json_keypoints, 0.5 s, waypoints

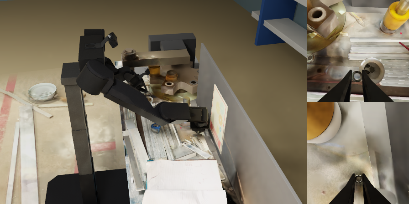R 544 -32 13, 6 34 -94, 98 -18 0, 13. L 275 223 156, 64 3 -77, 5 -100 0, 17. Camera 68 -1545 1286, 12 82 -56, 99 -14 0
{"right": {"points": [536.5, -73.1, 125.7, 528.1, -28.8, 13.2, 560.4, -34.6, 13.4]}, "left": {"points": [198.3, 219.2, 248.0, 276.0, 204.1, 155.9, 274.1, 241.3, 155.7]}}

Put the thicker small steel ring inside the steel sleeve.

{"right": {"points": [536.4, -73.0, 125.7, 534.4, -29.9, 13.3, 554.1, -33.5, 13.3]}, "left": {"points": [198.8, 197.4, 233.7, 277.4, 183.3, 143.5, 278.2, 203.3, 143.3]}}
